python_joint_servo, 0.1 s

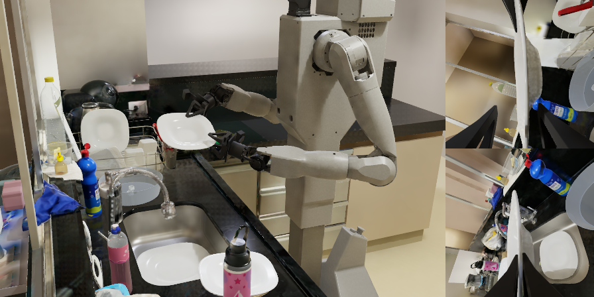R joints 9 -29 9 130 -98 -21 -32, 512 -125 486, 82 51 -26, 5 -52 -86, 5. L joints -17 21 -19 -116 -63 -17 -8, 463 32 429, 73 -64 24, 3 -32 -95, 46. Torso joints -67. Base. Camera 950 1694 1025, -29 -89 -34, -95 31 0
right.servo_j([0.155, -0.511, 0.165, 2.269, -1.707, -0.363, -0.561])
right.gripper.move(0.005)
left.servo_j([-0.296, 0.369, -0.338, -2.023, -1.103, -0.303, -0.141])
left.gripper.move(0.046)
torso.move(-0.067)
base.move(0.000, 0.000, 0.000)

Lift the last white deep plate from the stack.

right.servo_j([0.154, -0.511, 0.162, 2.269, -1.708, -0.362, -0.560])
right.gripper.move(0.000)
left.servo_j([-0.328, 0.385, -0.321, -2.032, -1.102, -0.312, -0.163])
